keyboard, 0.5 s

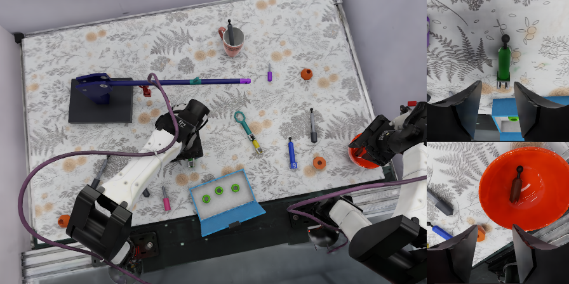R 424 796 128, 4 97 23, 76 13 -64, 45. L -85 841 113, -5 100 5, 98 4 20, 43. Camera 883, 0 98 18, 100 0 0

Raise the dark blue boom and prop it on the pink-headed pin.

R> a89 r28 w53 i15 e7 j15 L> a50 r9 s93 i22 q7 j8
